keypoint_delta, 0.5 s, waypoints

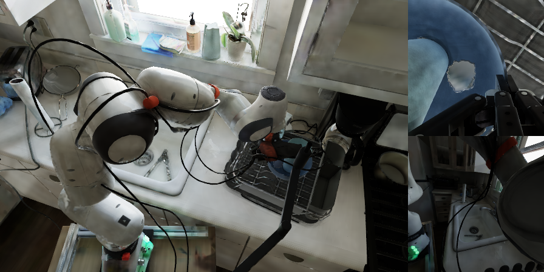R 242 852 542, 15 99 0, -99 15 -7, 3. Camera 1014, 0 79 61, 100 0 0

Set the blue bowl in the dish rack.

R508500494498500499506499500
